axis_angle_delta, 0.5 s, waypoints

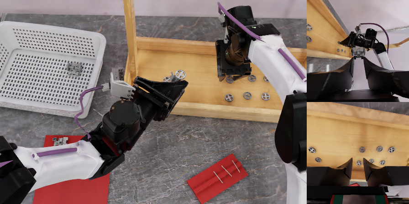R 493 -204 56, 38 1 -93, 8 -100 2, 36. L 365 -50 193, 87 -49 -8, -1 -17 98, 31. Camera -23 -3 841, 47 2 -88, 3 -100 0

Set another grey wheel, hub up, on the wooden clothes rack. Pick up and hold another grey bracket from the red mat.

right position: 2.2 -1.5 -1.9; rotation: 0.27 -0.59 0.76 2.2; gripper: 3.6
left position: 1.9 5.6 1.7; rotation: 0.91 0.17 -0.37 18.0; gripper: 0.0
